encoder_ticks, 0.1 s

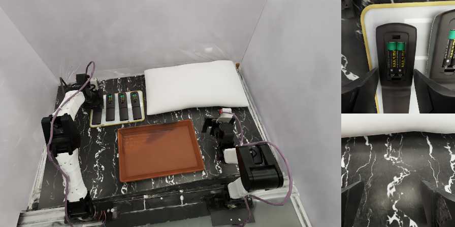R joints 1 90 18 52 3 6, 372 -302 50, 94 -4 -33, -6 -100 -7, 89. L joints 2 137 115 -41 -1 0, 541 330 24, 45 2 -89, 4 -100 0, 52. Camera -83 -50 917, 52 -3 -85, -8 -100 -1
2061,3067,2252,2644,2087,2113,89,2073,3605,3355,1578,2042,2049,52

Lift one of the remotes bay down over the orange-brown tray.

2061,3067,2252,2644,2087,2113,89,2073,3605,3355,1578,2042,2049,44
